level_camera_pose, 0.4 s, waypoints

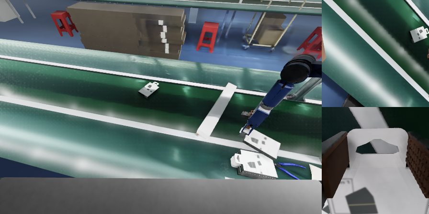R 404 567 311, -1 100 -7, 67 6 74, 43. L -481 7 262, 0 83 56, 83 -31 46, 75. Base. Camera 684, 0 77 64, 100 0 0
R601642328499600493567506574043 L380502316500583556583469546075 B500500500

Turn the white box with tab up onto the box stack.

R592637310500600497540503592040
